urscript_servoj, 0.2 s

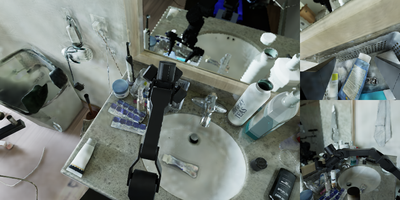R joints 12 140 132 -32 -1 30, 642 138 85, 75 18 -64, -12 -91 -39, 79. Camera 153 1 755, 47 21 -86, 40 -92 0
servoj([0.2053, 2.4360, 2.3047, -0.5612, -0.0208, 0.5211])
rq_move(20)

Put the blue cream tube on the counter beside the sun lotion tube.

servoj([0.2105, 2.4582, 2.2849, -0.5220, -0.0284, 0.3892])
rq_move(1)
